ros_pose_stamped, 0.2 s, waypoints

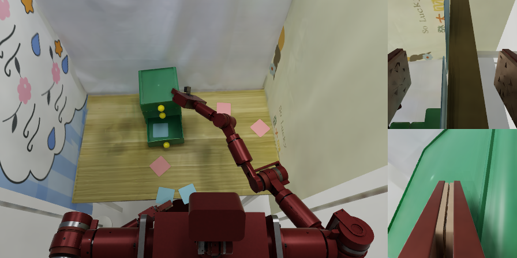R 651 128 232, 66 68 -31, 30 -62 -73, 0. L 178 150 -3, 51 -86 -1, -1 0 -100, 50. Camera -1 53 1313, 40 -1 -92, 0 -100 1
right_pose: {position: {x: 0.6510, y: 0.1283, z: 0.2321}, orientation: {x: -0.809, y: 0.028, z: -0.392, w: 0.437}}
right_gripper: {position: 0.0000}
left_pose: {position: {x: 0.1780, y: 0.1503, z: -0.0031}, orientation: {x: -0.190, y: 0.683, z: -0.680, w: 0.184}}
left_gripper: {position: 0.0497}

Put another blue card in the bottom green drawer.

right_pose: {position: {x: 0.6509, y: 0.1281, z: 0.2321}, orientation: {x: -0.809, y: 0.029, z: -0.392, w: 0.437}}
left_pose: {position: {x: 0.1780, y: 0.1501, z: -0.0030}, orientation: {x: -0.190, y: 0.683, z: -0.681, w: 0.184}}
left_gripper: {position: 0.0499}
